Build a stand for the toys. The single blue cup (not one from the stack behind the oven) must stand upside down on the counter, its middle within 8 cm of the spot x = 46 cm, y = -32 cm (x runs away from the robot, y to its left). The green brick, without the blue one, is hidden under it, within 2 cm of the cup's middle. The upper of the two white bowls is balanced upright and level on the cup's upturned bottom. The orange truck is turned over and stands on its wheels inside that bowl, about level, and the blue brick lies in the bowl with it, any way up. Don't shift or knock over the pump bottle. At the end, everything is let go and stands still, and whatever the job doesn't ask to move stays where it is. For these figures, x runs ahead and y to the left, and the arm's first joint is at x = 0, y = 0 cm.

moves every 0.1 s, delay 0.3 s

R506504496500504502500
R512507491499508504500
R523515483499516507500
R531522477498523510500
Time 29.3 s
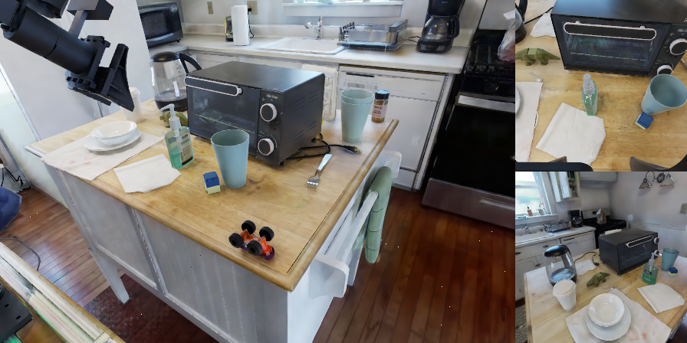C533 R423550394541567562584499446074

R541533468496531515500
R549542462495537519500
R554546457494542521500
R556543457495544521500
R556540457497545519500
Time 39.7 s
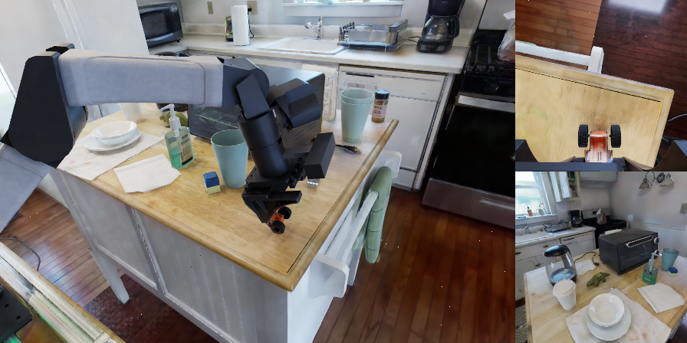C533 R498594357529596497463508407052

R496529483490454493500
R494533485490452495500
R493535490491451498500
R491538493492450501500
R491539495493454503500
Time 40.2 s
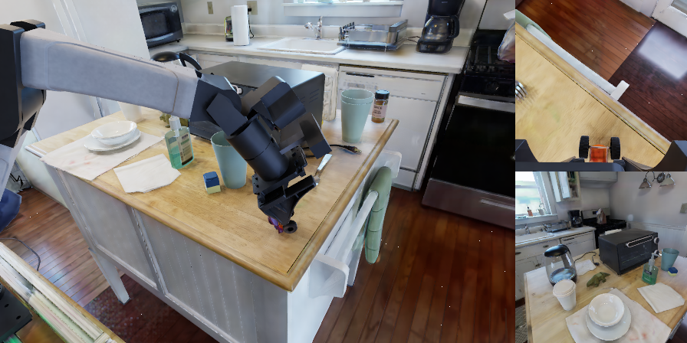C533 R505594356554583513514507401052

R493541496494457503500
R495541497495464503500
R497542497496469503500
R495543495496476505500
R495543493496482506500
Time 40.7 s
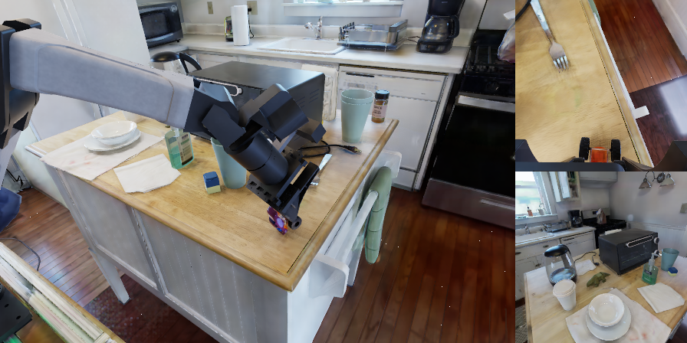C533 R505594358547580538564499423052

R495543491495489507500
R495542489495494508500
R494542487495498508500
R494542486495500509500
R494542485495501509500
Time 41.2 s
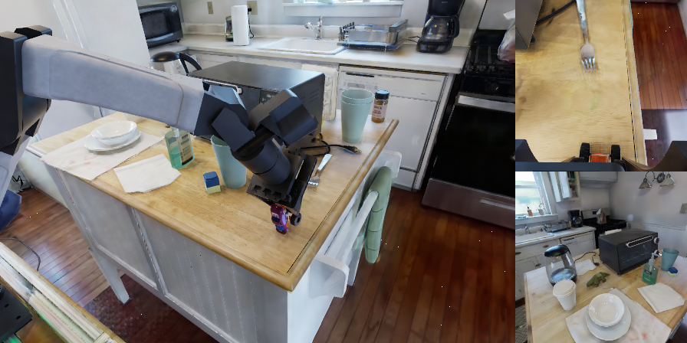C533 R505595361539578550582495443052

R494542485495501509500
R493540485495501509500
R493540485495502509500
R493540485495502509500
R496539489495503509500
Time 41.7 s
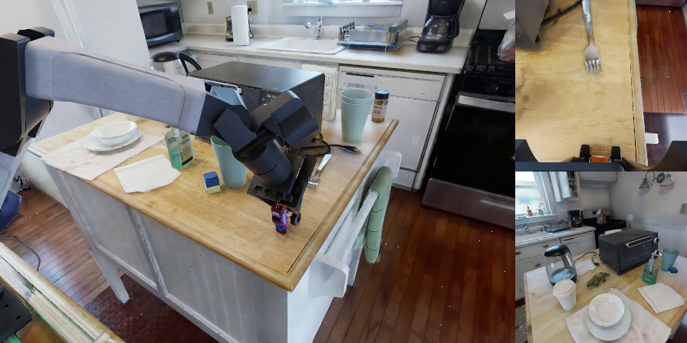C533 R505595361538577551584495446052

R499538493495503509500
R502537497495503509500
R503534501495503509500
R509520508496502505500
R514508512498502501500
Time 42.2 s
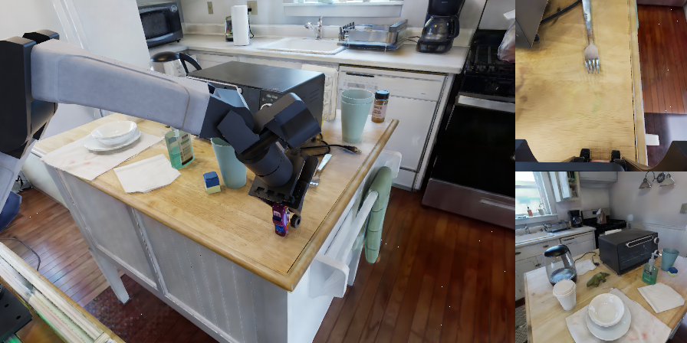C533 R506597361536578551584497446052

R517502517
R516503517
R513507514
R511510512498502502500
R507512507498502502500
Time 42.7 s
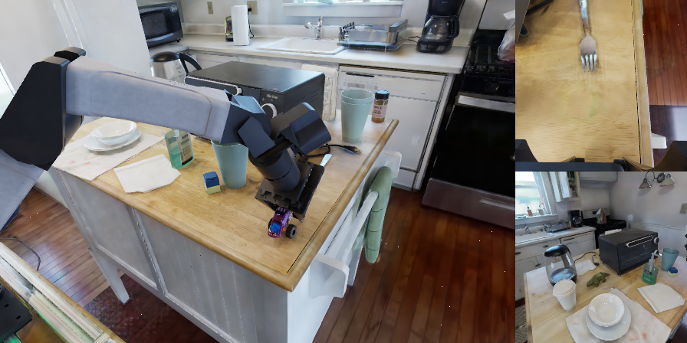C533 R509601364533581548584499445052

R505513503498502502500
R503513501498502502500
R503513500499502502500
R502513500498502502500
R502513500498502502500
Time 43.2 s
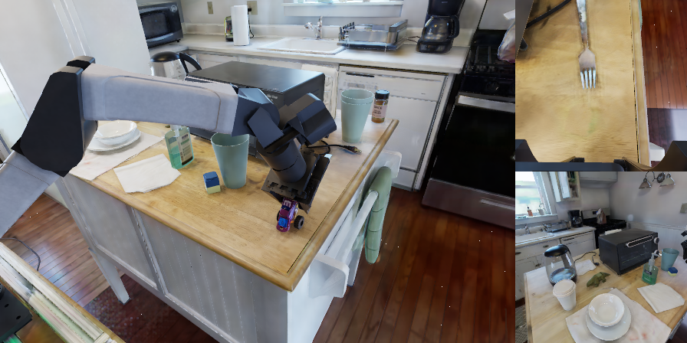C533 R511600368533581548584499445052

R501512500
R500508500
R501502500
R501498501
R501497501
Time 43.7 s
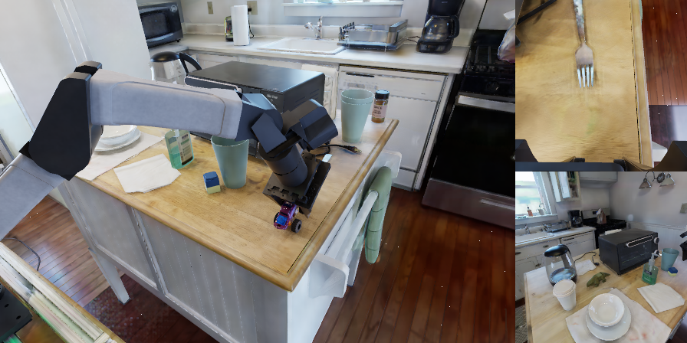C533 R512603368532583546583499444052

R501498501
hold
hold
hold
hold
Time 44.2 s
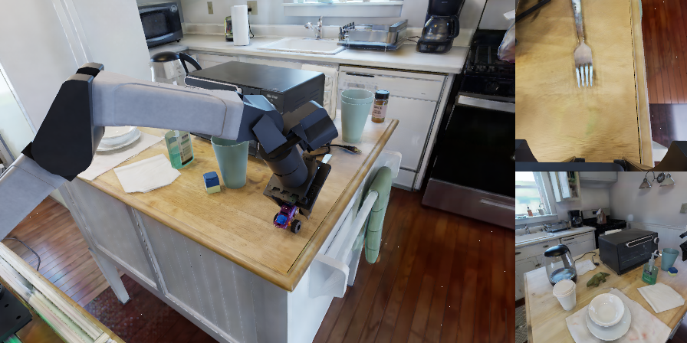C533 R512603368532583546582499443052

hold
R495502493
R491503487
R485504479
R480497474
R479496470
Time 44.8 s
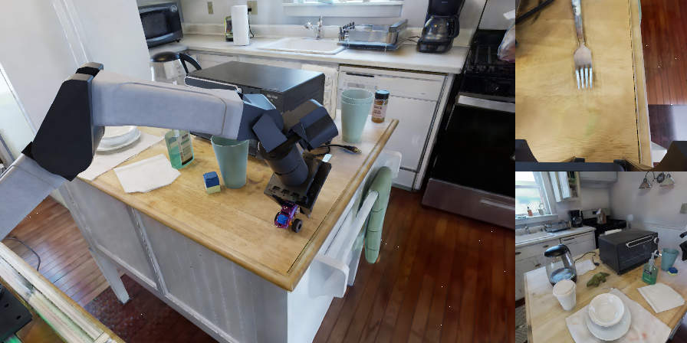C533 R512604368532583546582499443052

R481498470
R484499474
R485500476
R488500480
R490499484
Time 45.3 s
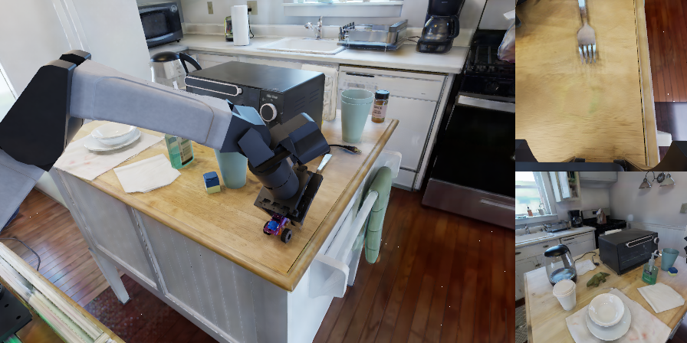C533 R507606362532582547583500444052

R492499486
R492499486
R492499486
R492499486
R494499488
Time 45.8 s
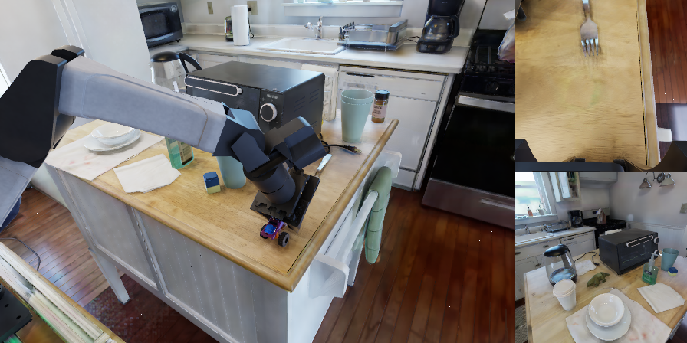C533 R505606361532582548584500445052

R497499492
R497499494
R498499495
R499499497
hold
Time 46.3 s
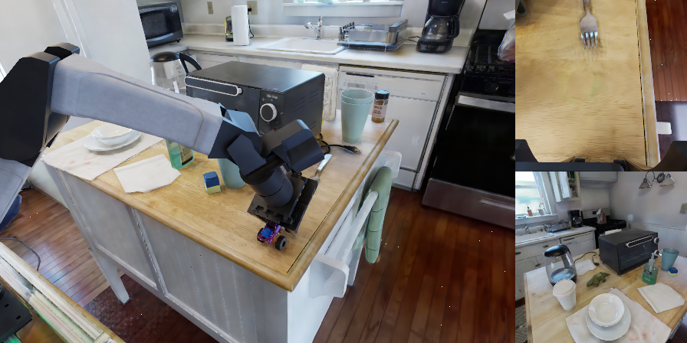C533 R504606358531582548583500445052

hold
hold
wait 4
R501499500500500500522
R501499500500500500522
R502499500500500499514
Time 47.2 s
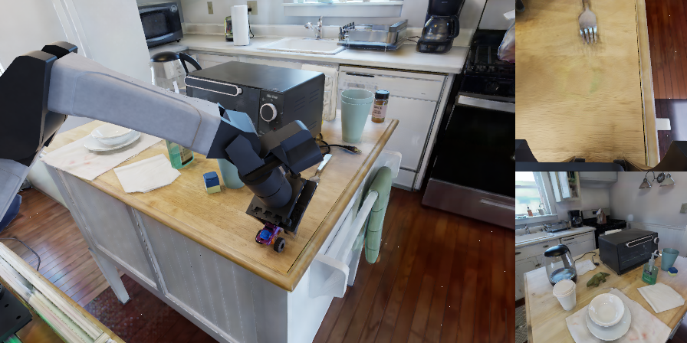C533 R503606357531583547583500444052

R503499501
R502499504
R501499505
R501499505
R502493504
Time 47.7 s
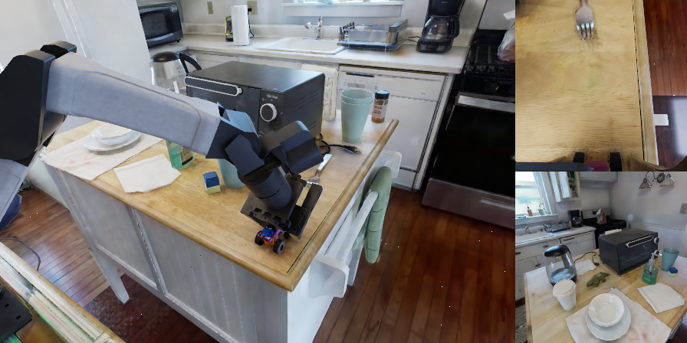C533 R503606356531583545582500443075

R502487504
R503480504
R505472504
R508461505502499497500
R510453505502499495500
R502451507503501494500
R495451509504502493500
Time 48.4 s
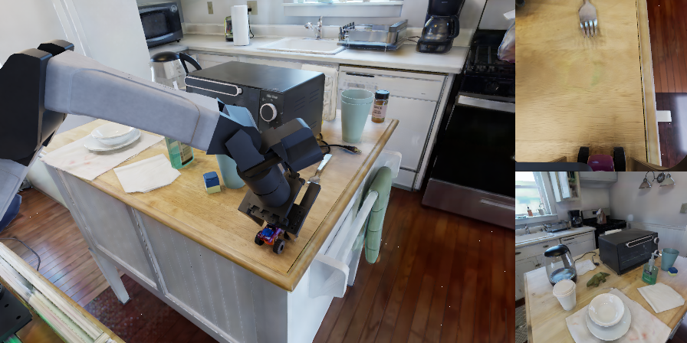C533 R502604355529585545582502444074

R475455515506506491500
R457465519507510491500
R437474524509514493492
R428478530511517494492
R425485534513520494494
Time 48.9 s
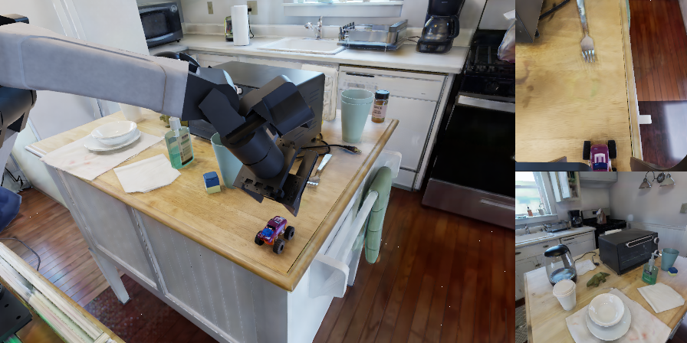C533 R500588356540579546580495440074

R428491536514523493500
R436507540515525493492
R443522542515527494500
R456534536513528497493
R466539529511527498500
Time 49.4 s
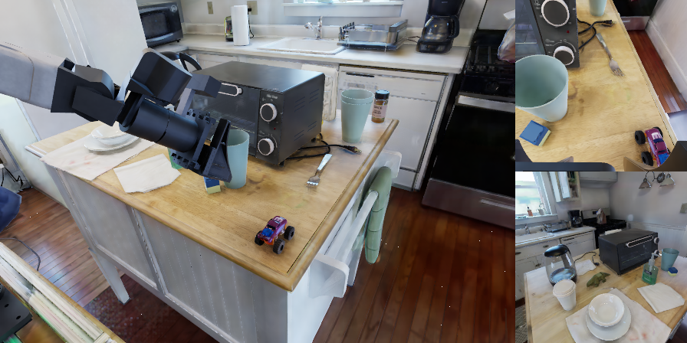C533 R472578370562561549567490427059

R478532520509525498500
R483532516506522499500
R488530509503518500500
R491524506502514500500
R496517500501510501500
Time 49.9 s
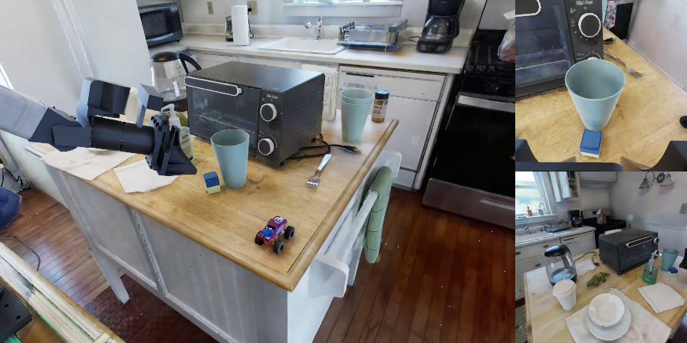C533 R454585388580543542547499412052

R497513499500506501500
R498511499499503502500
R496512502
R495512503498500503500
R495512503498499503500
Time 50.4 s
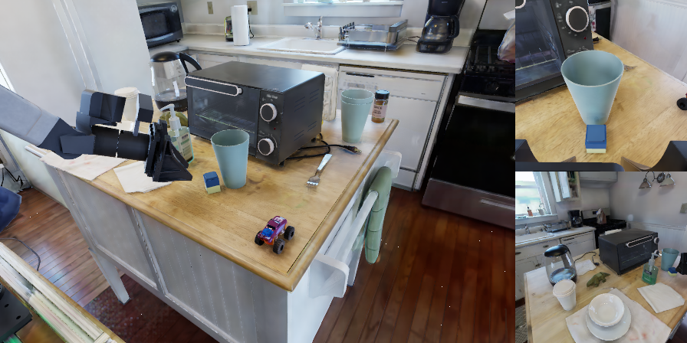C533 R453589389586539532534501406052

R496509503
R498505502
R499503502
R499501502
hold
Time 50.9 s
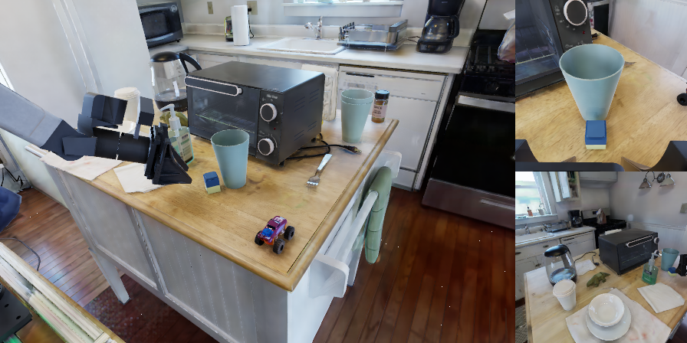C533 R452592389586541531534501406052

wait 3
R508503504
R515507507
R523509512
R530505515
R531500515502499497500
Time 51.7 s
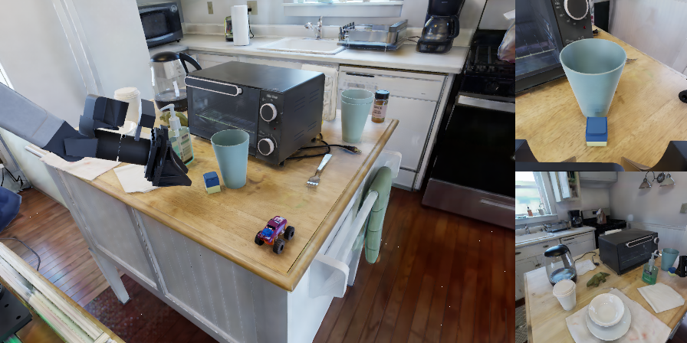C533 R452594390585543531534500406052

R528500513502498497500
R523499510501498498500
R521498509
R516494507501499497500
R512491506501499497500
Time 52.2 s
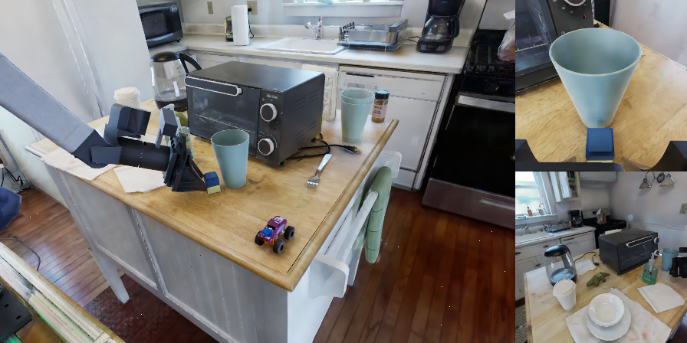C533 R459601394585544531534500406052

R510491504501499497500
R510491504501499497500
R509491503
R509491503
R508492503
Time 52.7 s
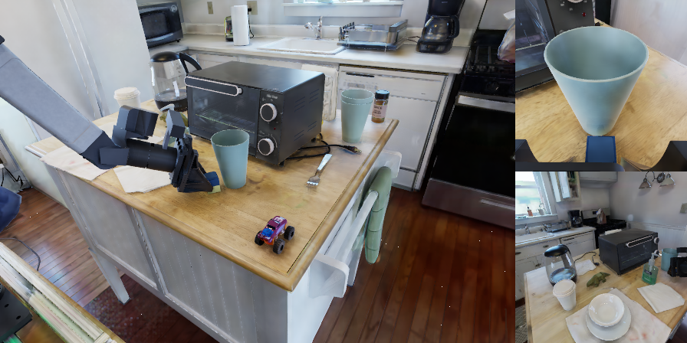C533 R462602395584544531535500406052

R505495502
R502498501
hold
hold
R500500500500500500463
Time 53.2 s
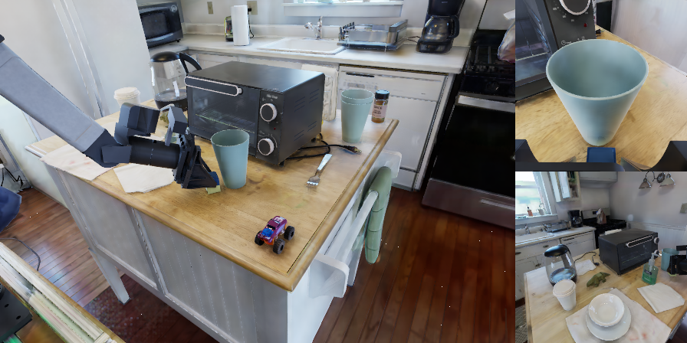C533 R464600396585542532535500406052

R500500500500500500463
R500500500501500500476
R500501500500500501487
R499501499500500501487
R499501499500500500487
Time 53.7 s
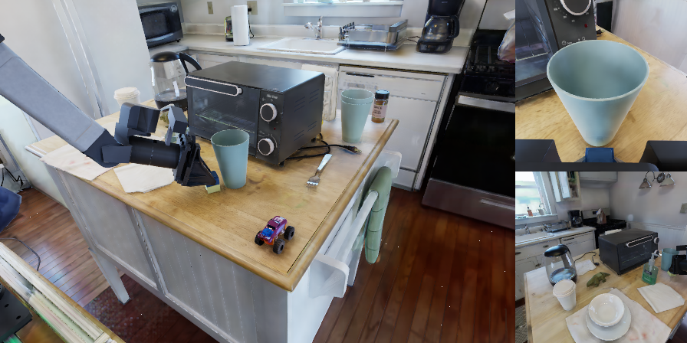C533 R464599396585541532535500406029

R495496498
R489492495
R491489488500501501490
R494486480501503500490
R502488468501504499490
R509493456501506500490
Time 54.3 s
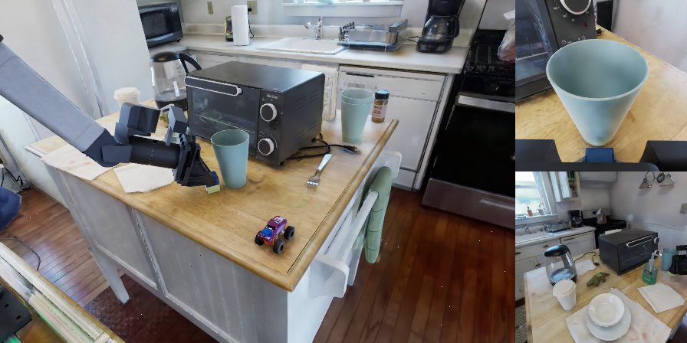C533 R464599395585542532536500407028

R513497445500506500490
R513496443500505500490
R508495449499504499490
R504495457499502499490
R499501470500500499490
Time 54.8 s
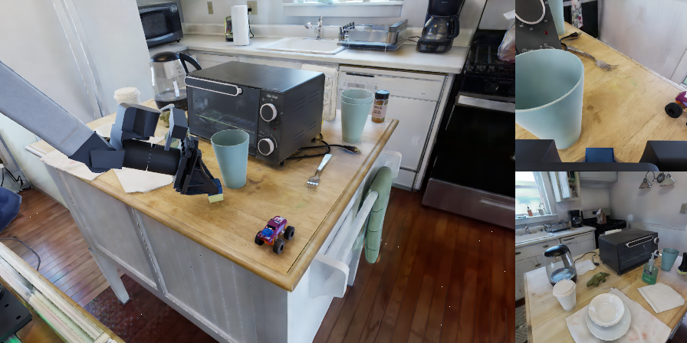C533 R469596380587542525527501404028

R497506479500499500490
R493511489
R492514494
R491514496
R490515495497499503490
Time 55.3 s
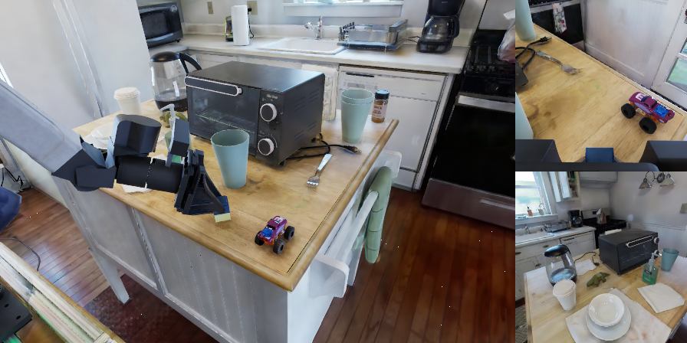C533 R474596365589541519521501402028

R490513495497500503490
R491511495498500502490
R491511496
R491511496498500503490
R492509497498500502490
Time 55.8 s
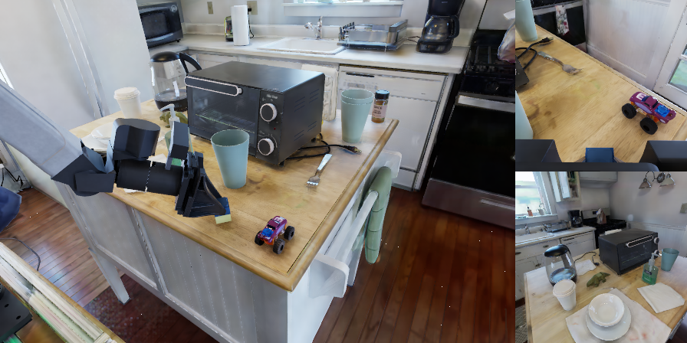C533 R474596365589539521522502402028

R495505499
R497503499
hold
hold
hold
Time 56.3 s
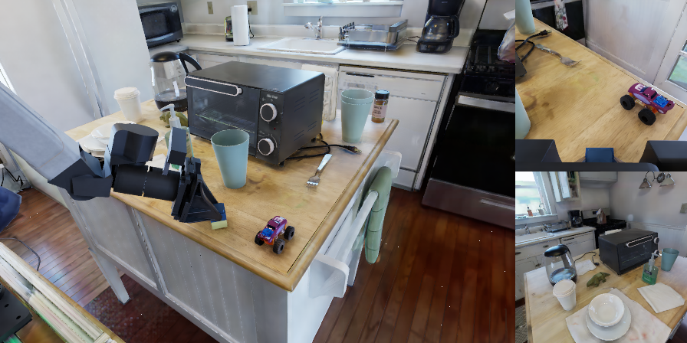C533 R472599364589542520522501402028

hold
hold
R500500499500500500524
R500500499500500500524
R500500499500500500519
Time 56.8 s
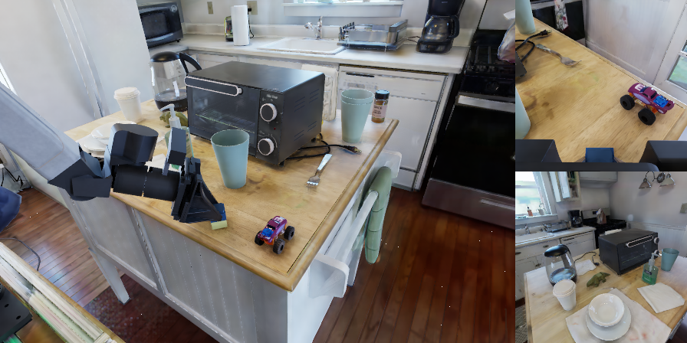C533 R472599364589541520522501402028

hold
hold
hold
R500499501499500504500
R500499501498500508500
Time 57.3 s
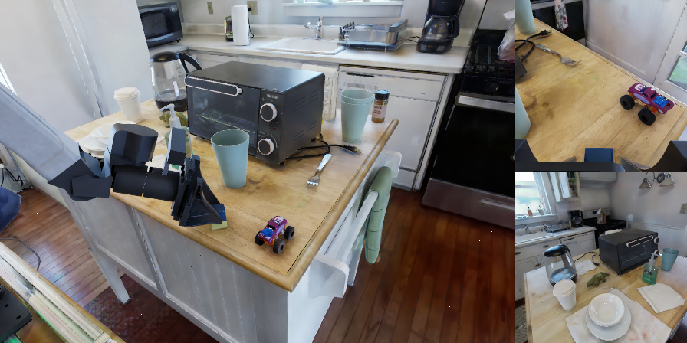C533 R472599364589541520522501403052

R504493503498500512500
R513477509501500512500
R514476510501500518500
R513475510502501523500
R515477512502501526500
R516483514501501529500
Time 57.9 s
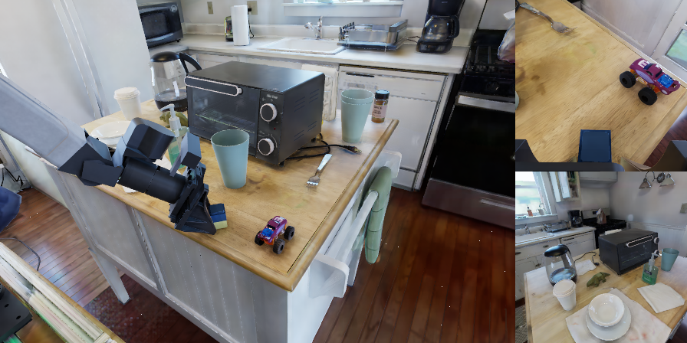C533 R468605362576564514523494403052

R513491513501501530500
R512494513501502529500
R511496512502502525500
R512497512502502522500
R510497511502502518500
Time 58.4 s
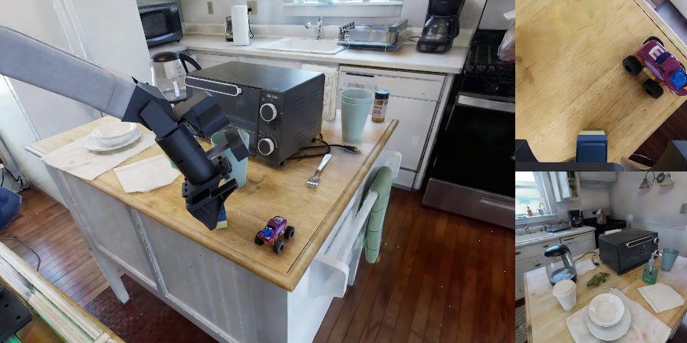C533 R468602361537593503524493403052

R511497510502502514500
R510496508503502509500
R509496507503502506500
R508496505503502503500
R507496505503502501500
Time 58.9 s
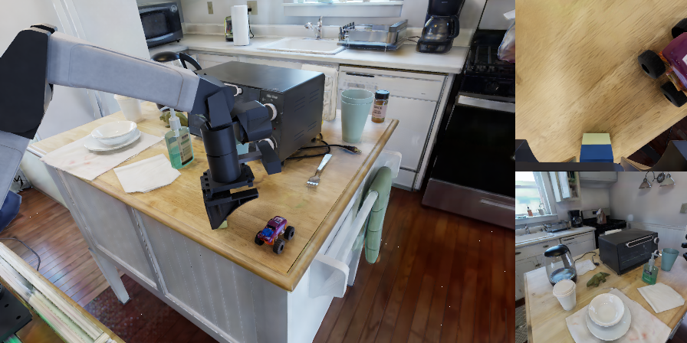C533 R469603363505600497525496403052

R506496504503502500500
R506496503503502499500
R506496503503502499500
R505496502503502499500
R505497502
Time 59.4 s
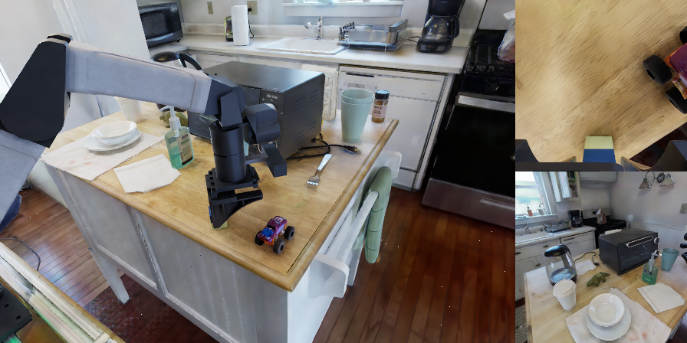C533 R470604363501600497524497403052

R503498502
R502498502
hold
hold
hold
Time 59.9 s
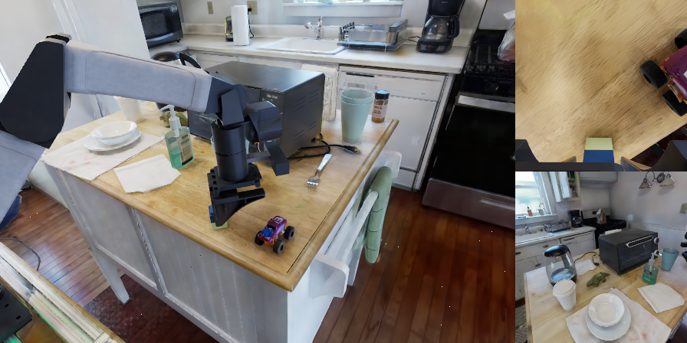C533 R471603364502600500523499403052

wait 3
R499500500500500500463
R499500500500500500463
R499500500500500500478
R499500500499500500487
R500500499499500500487
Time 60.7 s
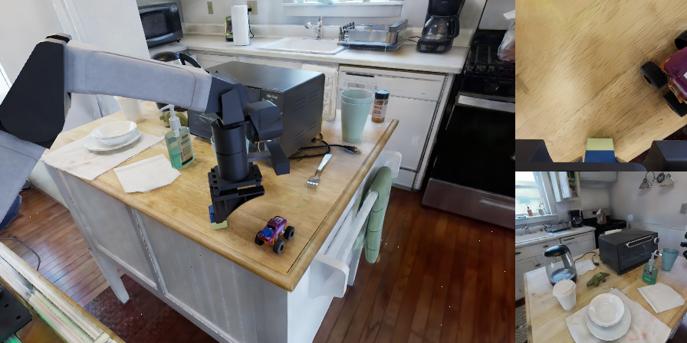C533 R471602364502600500523500403033

R500500499500500500487
R500493500
R499486500
R503479501501499498490
R507475503502499494490
R510480505504498489490
R512483507505497484490
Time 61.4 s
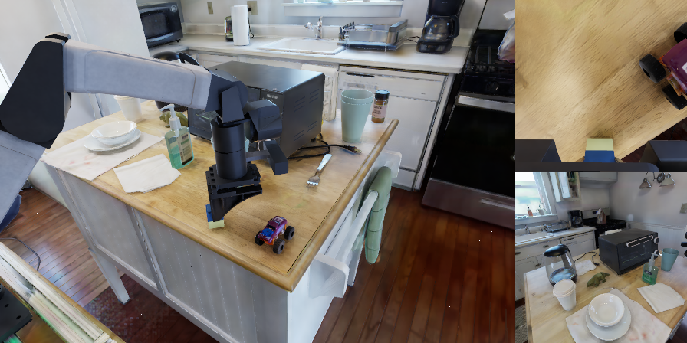C533 R470601364499600499523499403029

R514484509508496476490
R513484509509495473490
R512485509509493469490
R512488510509492466490
R511490511508491464490
